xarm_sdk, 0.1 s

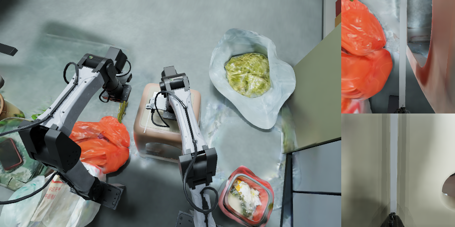R 386 26 503, -5 5 -100, 98 20 -4, 0. L 371 239 549, 6 1 -100, 11 -99 0, 1. Camera 127 -57 1199, 36 12 -93, 32 -95 0
right.set_servo_cartesian([385.6, 26.3, 503.3, -177.5, -3.6, 101.4])
right.set_gripper_position(0)
left.set_servo_cartesian([371.0, 238.9, 548.9, 179.9, -3.5, 6.4])
left.set_gripper_position(9)

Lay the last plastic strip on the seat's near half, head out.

right.set_servo_cartesian([393.5, 30.0, 538.5, -181.6, -4.9, 101.7])
right.set_gripper_position(3)
left.set_servo_cartesian([371.0, 238.8, 548.6, 179.9, -3.5, 6.4])
left.set_gripper_position(0)
